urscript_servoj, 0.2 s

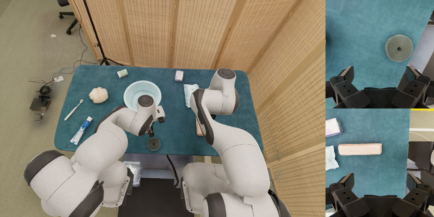R joints -1 -39 0 -153 -1 112 44, 326 -255 304, -4 -2 -100, -100 -2 4, 85. L joints -10 -29 -28 -166 -19 139 2, 277 65 169, 2 1 -100, -93 -38 -2, 85. Camera -129 -24 1196, 46 1 -89, 6 -100 2
servoj([-0.0088, -0.6881, 0.0068, -2.6752, -0.0148, 1.9492, 0.7668]) # right
rq_move(0) # right
servoj([-0.1788, -0.5133, -0.4932, -2.8991, -0.3257, 2.4195, 0.0330]) # left
rq_move(0) # left

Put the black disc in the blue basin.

servoj([-0.1562, -0.2673, -0.6680, -2.8542, -0.3321, 2.6180, -0.2408]) # left
